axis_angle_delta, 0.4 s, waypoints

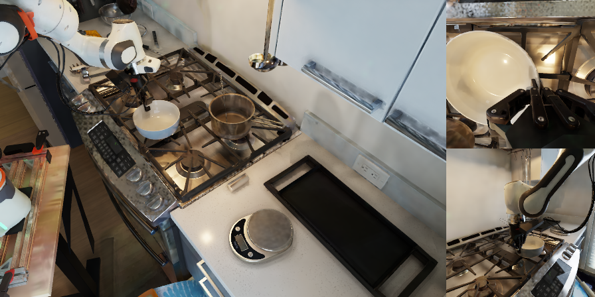R 471 341 92, 6 -12 -99, -43 89 -13, 5. Camera 556 -677 940, 15 65 -74, 98 -21 1

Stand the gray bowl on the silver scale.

position: 1.0 -2.0 5.3; gripper: 0.0
